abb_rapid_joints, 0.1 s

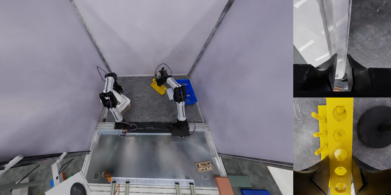R joints 16 134 115 -36 -16 -22, 530 -109 79, 44 43 -79, 69 -73 -1, 38. L joints 10 112 107 -86 -3 -43, 335 348 164, -4 4 -100, 80 -60 -5, 19. Camera -164 12 955, 49 4 -87, 1 -100 -4
T_ROB_R: MoveAbsJ [16.2,133.7,114.7,-36.5,-15.5,-21.6], vmax, fine, tool0;
T_ROB_R: g_MoveTo 38.5;
T_ROB_L: MoveAbsJ [9.9,112.4,107.0,-86.4,-3.0,-43.0], vmax, fine, tool0;
T_ROB_L: g_MoveTo 19.0;

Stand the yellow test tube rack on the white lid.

T_ROB_R: MoveAbsJ [16.2,133.5,116.2,-38.1,-15.6,-21.6], vmax, fine, tool0;
T_ROB_R: g_MoveTo 0.0;
T_ROB_L: g_MoveTo 0.0;
